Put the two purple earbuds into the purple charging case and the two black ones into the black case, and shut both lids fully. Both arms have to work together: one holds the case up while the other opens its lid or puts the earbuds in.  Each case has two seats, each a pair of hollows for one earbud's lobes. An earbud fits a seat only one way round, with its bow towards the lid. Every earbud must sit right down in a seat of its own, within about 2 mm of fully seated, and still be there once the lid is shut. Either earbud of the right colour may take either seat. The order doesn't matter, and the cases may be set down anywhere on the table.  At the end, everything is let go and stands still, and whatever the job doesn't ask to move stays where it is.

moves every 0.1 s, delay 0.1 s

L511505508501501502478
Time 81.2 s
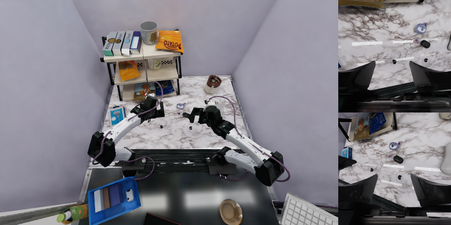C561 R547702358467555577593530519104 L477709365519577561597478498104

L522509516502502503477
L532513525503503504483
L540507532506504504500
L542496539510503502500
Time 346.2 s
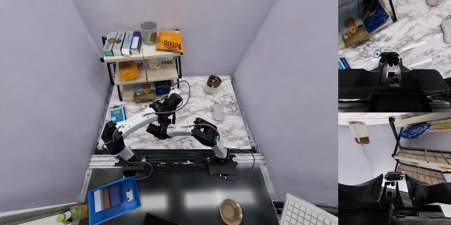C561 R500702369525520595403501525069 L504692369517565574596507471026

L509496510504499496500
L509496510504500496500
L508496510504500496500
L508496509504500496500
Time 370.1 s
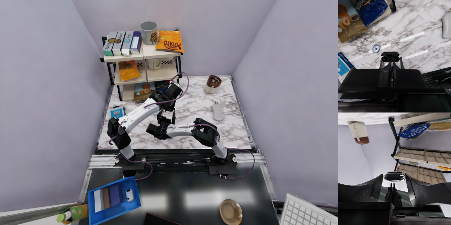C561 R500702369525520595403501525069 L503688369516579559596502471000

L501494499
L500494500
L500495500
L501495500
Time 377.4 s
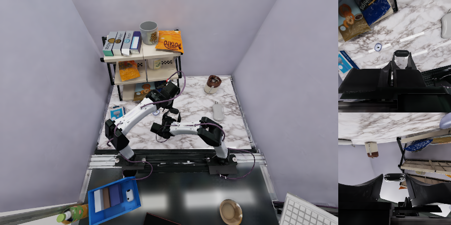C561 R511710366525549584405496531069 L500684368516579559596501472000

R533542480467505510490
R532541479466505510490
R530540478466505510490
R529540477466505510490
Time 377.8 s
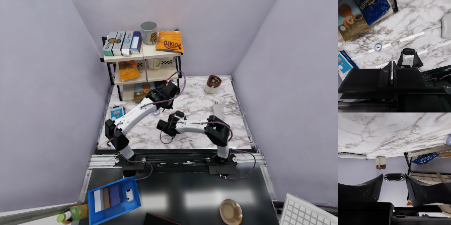C561 R521718363524571567407495537069 L500684368516579559596501472000

R528541476466504510490
R526540474467504510490
R524539474468503509490
R514530477475500507490
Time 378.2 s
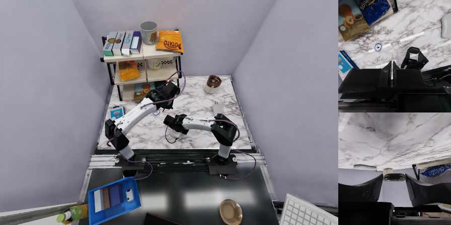C561 R530727360520586546411496546069 L500684368516579559596501472000

R510529478477499506490
R507527479480498506490
R505524481482498505490
R503523485486498505490
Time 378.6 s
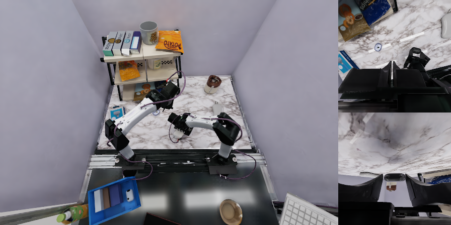C561 R535733358518593532412500548069 L500684368516579559596501472000

R498520488490498504490
R496520488492497503490
R496517489492497502490
R497518490492497502490
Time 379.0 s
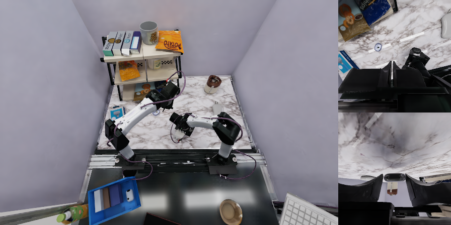C561 R535735357515594530412499548069 L500684368516579559596501472000

R498520489492498501490
R499523489492498501490
R500524489492498500490
R500523489492498500490
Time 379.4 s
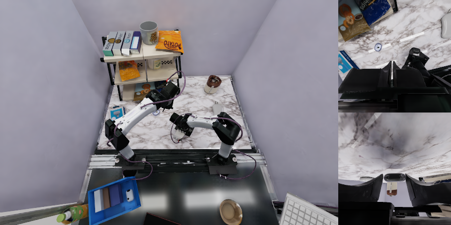C561 R535736357514594531412498547069 L500684368516579559596501472000

R500521489492498499490
R501519489492498499490
R501519488491498499490
R501518488491498499490
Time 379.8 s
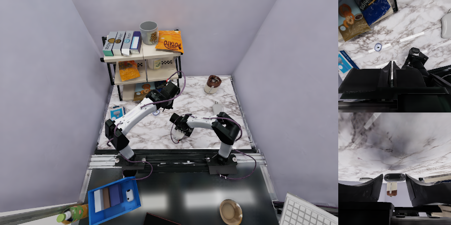C561 R534737357513594531412497547069 L500684368516579559596501472000

R502518488491498499490
R502516489492498499490
R502511492494499499490
R500504496497499500490
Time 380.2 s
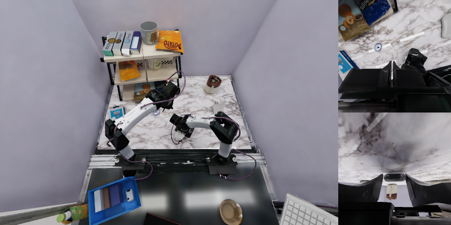C561 R535741355514596525411501546069 L500684368516579559596501472000

hold
hold
R500499500500500500521
R500499500500500500521
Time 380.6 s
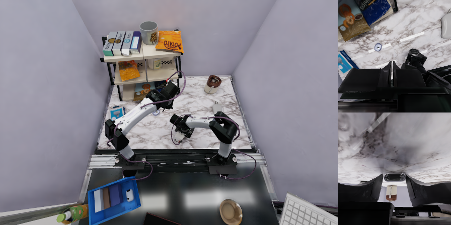C561 R534742355514596525411501546069 L500684368516579559596501472000

R500499500500500500520
hold
hold
hold
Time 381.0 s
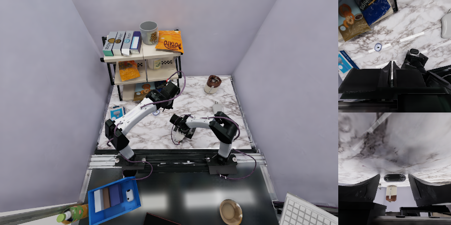C561 R534742354513596524411501546088 L500684368516579559596501472000

hold
R500487499
R500475499
R499469499
R496465501
R496472501502500502500
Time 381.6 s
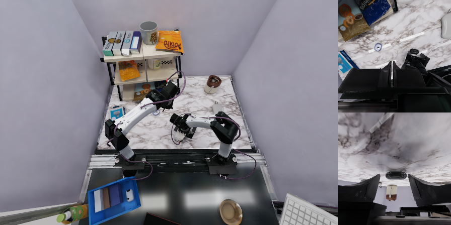C561 R535737354515596523411503546088 L500684368516579559596501472000

R498482499
R499489499
R498491499
R497491501
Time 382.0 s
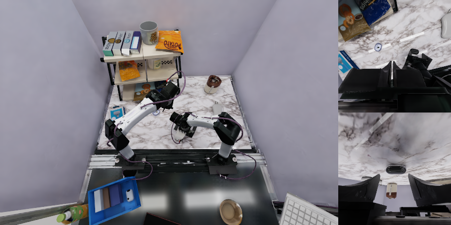C561 R535735354515596522411504546088 L500684368516579559596501472000

R496491501502501502500
R496491502503501502500
R496492502503501502500
R498495502
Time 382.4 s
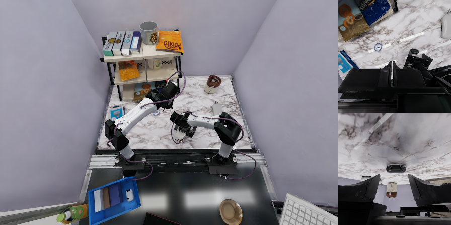C561 R535733354514596523411502546088 L500684368516579559596501472000

R499498501
hold
hold
hold
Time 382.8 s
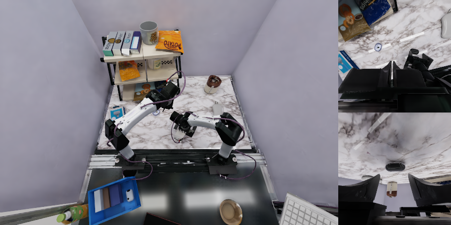C561 R535732354514596524412501547088 L500684368516579559596501472000

hold
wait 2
R503490501 L490499498500500500540
R506480502 L480498495500500500540
R506480502 L482498494500500500540
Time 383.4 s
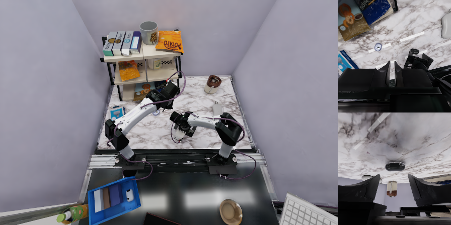C561 R534732354514596524412501547088 L499685367516579559596501473022

R509476502 L480492494501501499535
R511478501 L483490494502502498531
R513480501 L482495493501503499518
R512485501 L487496495
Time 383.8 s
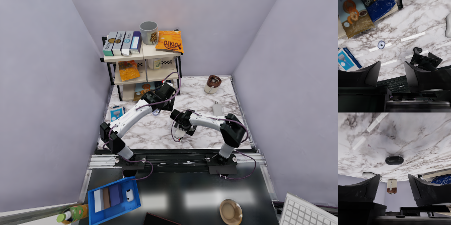C561 R535724355513596526412499547088 L491684365514579560597502475072

R511487501498499498500 L491495497500503499500
R510489501498498498500 L494496497500503499500
R509489502498498498500 L493497496500503499500
R509488502 L492497495500503499500
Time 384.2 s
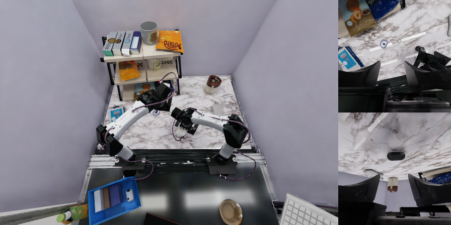C561 R536721355513596525412500547088 L488684365514579560597502475072

R508488502 L492496495500503498500
R508489501 L492496496500503498500
R508490501 L493497496500503499500
R507493501 L496498497500503499500
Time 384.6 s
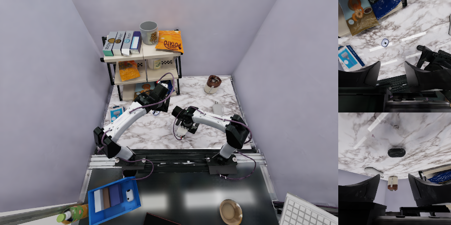C561 R537718355513596525412500547088 L485683364514579560597501475072

R507495501 L499498498500503499500
R506497501 L500498498500503499500
R505498502 L501498499500503499500
R504498502 L501498499500503499500
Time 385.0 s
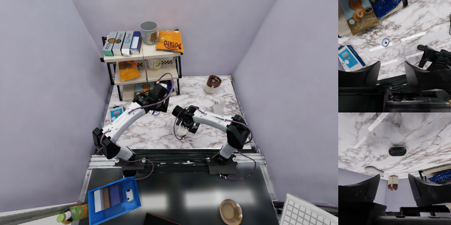C561 R538717355514596525412501547088 L485683364514579560597502475072

R504498502 L501498499500503499500
R503499502 L501498499
R502499501 L501498499
hold
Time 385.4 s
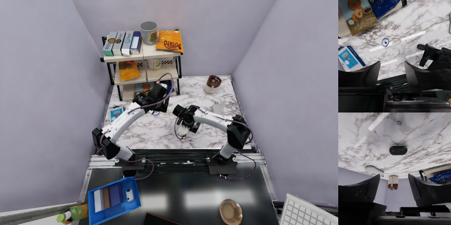C561 R539716356514596525411501546088 L485683363516579559596501472072

hold
hold
hold
hold
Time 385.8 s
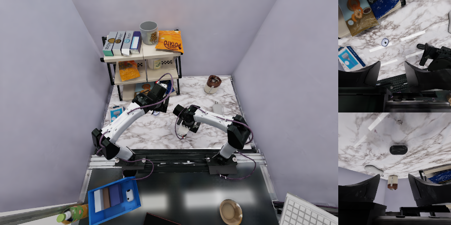C561 R539716356514596525411502546088 L485683363517579559596501472072

hold
hold
hold
hold
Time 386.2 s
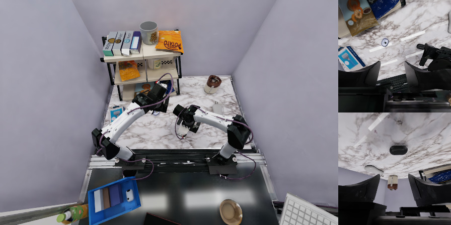C561 R539716356514596524411501546088 L485683363517579559596501472072

hold
hold
hold
hold
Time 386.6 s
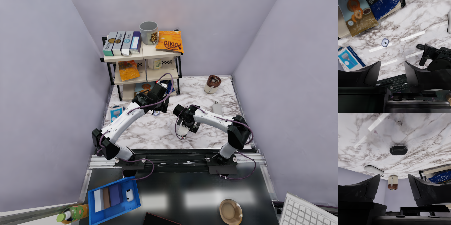C561 R539716356514596524411501545088 L485683363517579559596501472072

hold
hold
hold
hold
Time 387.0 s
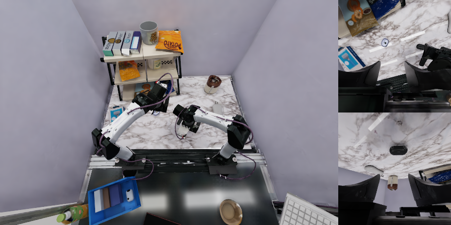C561 R539716356514596524411501545088 L485683363517579559596501472072

done
